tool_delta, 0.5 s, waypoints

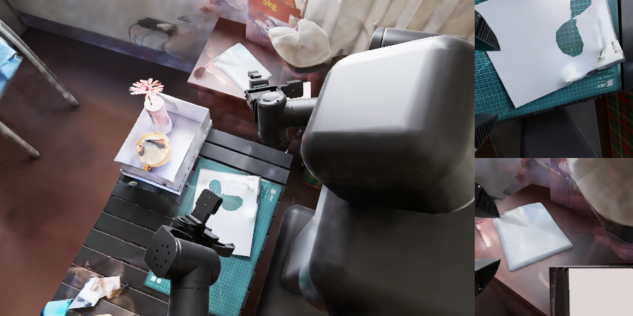R 53 995 710, -14 66 74, 12 75 -65, 48. L -48 976 170, 39 91 14, 79 -25 -56, 73. Camera 1102, 0 92 40, 100 0 0

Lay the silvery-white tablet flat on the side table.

done
